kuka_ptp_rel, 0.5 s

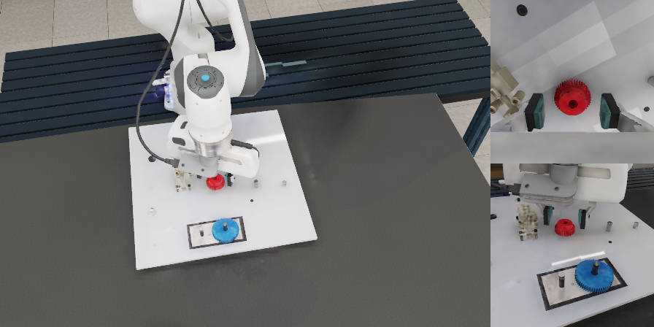R joints -4 -7 -1 -162 0 156 73, 365 -33 23, 0 0 -100, 55 84 0, 54. Camera 1055 -143 985, -59 15 -80, 27 96 -1

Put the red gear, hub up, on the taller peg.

PTP_REL {A1 0.02, A2 1.72, A3 -0.06, A4 0.08, A5 0.08, A6 1.64, A7 -0.12}
GRIP(52.9)
